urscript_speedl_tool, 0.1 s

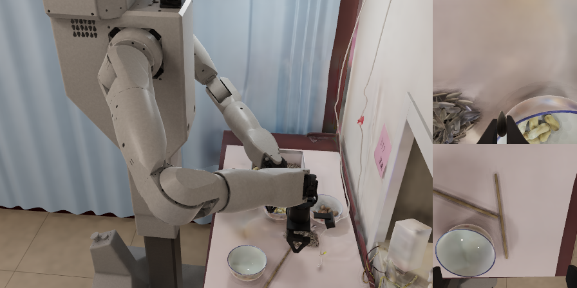R 239 1029 997, 0 100 1, -13 1 -99, 89. L 207 1207 1319, -1 100 4, -45 -4 89, 7. Base. Head 0 62. Camera 1314, 0 56 83, 100 0 0

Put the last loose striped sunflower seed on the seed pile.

speedl(in_tool([0.000, 0.000, 0.000, 0.00, 0.00, 0.00]), a=5) # right
rq_move(3) # right
speedl(in_tool([-0.087, -0.107, -0.004, 0.00, 0.00, 0.00]), a=5) # left
rq_move(240) # left
set_base([0.000, 0.000, 0.00])
set_head([0.00, 0.00])
